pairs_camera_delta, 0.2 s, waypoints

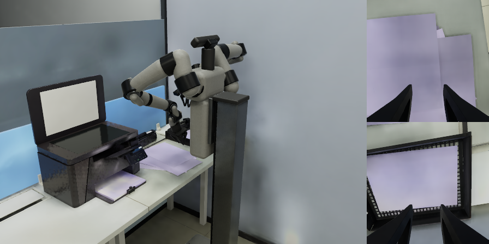R 23 -108 2022, -7 95 29, -68 -26 69, 31. L -12 113 1772, 27 80 53, 66 25 -71, 35. Base. Camera 836, 0 -94 -34

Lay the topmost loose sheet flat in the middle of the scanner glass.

R: rotation rx=+0.0 ry=-0.1 rz=+0.0 grip=+1 | L: position x=-1 y=+10 z=+1 rotation rx=-1.9 ry=-1.8 rz=+2.3 grip=-2 | base forward=+0 left=+0 turn_left=+0.0
